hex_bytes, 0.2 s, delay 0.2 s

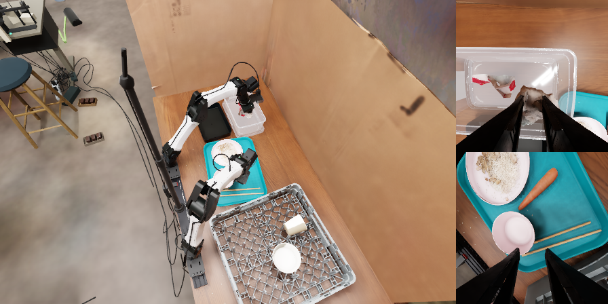R 38 1152 563, -10 96 27, 92 19 -35, 36. L 123 1130 988, 30 94 13, 33 2 -94, 28. Camera 1277, 0 85 53, 100 0 0

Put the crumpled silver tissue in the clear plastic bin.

8037FE7FC7F68038049877FA801800800800800FFF
